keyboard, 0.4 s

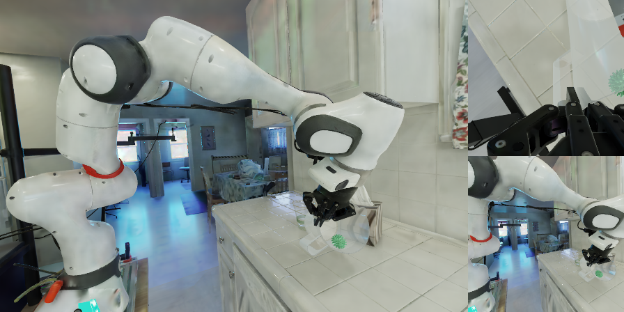R 221 234 509, -15 85 50, 93 29 -23, 6. Camera 388, 0 7 100, 100 7 0

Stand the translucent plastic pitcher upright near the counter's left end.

> d1 s1 x6
